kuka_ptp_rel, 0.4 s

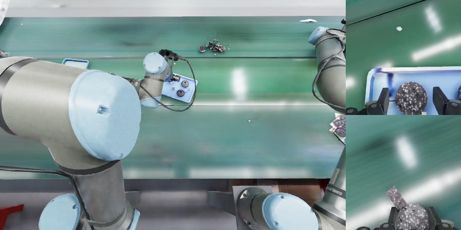R joints -117 -162 -33 -47 92 -3, 832 -890 18, 46 -21 -87, -41 -91 0, 41. L joints -104 -121 -114 -7 87 6, 609 22 27, 47 -18 -87, -36 -93 0, 59. Camera 75 8 749, 40 0 -92, 0 -100 0

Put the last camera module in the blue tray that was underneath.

R: PTP_REL {A1 0.07, A2 0.39, A3 0.23, A4 -0.60, A5 -0.21, A6 0.00}
R: GRIP(0.9)
L: PTP_REL {A1 0.01, A2 0.86, A3 0.13, A4 -0.95, A5 -0.03, A6 0.01}
L: GRIP(58.9)
